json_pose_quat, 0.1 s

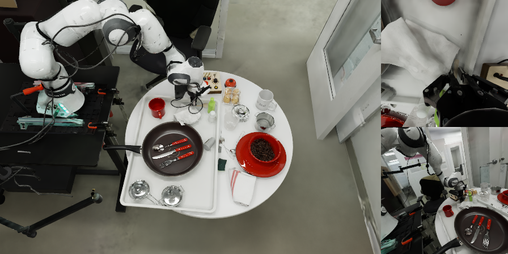R 607 124 23, -2 0 -100, -4 100 0, 22. Camera 593 -792 1284, 0 52 -85, 100 0 0
{"arm": {"position": [0.607, 0.124, 0.023], "rotation": [0.011, 0.018, -1.000, 0.002], "gripper": 0.022}}

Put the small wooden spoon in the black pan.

{"arm": {"position": [0.613, 0.125, 0.014], "rotation": [0.001, 0.015, -1.000, 0.000]}}
